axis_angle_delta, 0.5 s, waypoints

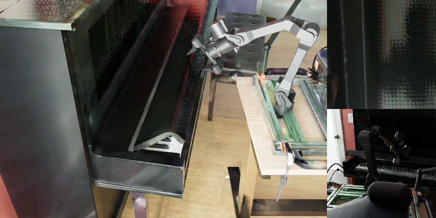R 369 -167 155, 72 -29 -63, -62 13 -78, 82. Camera 462 1209 918, 3 -80 -60, -100 -3 0

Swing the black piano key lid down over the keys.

position: -0.1 0.0 0.4; rotation: -0.29 -0.96 0.00 1.6; gripper: 8.2
